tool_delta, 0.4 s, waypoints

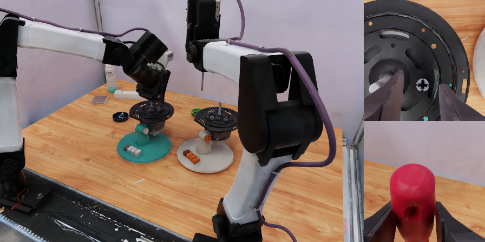R 68 215 794, 16 2 99, 99 1 -16, 28. L -73 411 802, 35 68 65, 87 1 -49, 28. Camera 585, 0 52 85, 100 -1 0

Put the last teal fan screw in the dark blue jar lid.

R499501500500499500472 L490499515499502499499
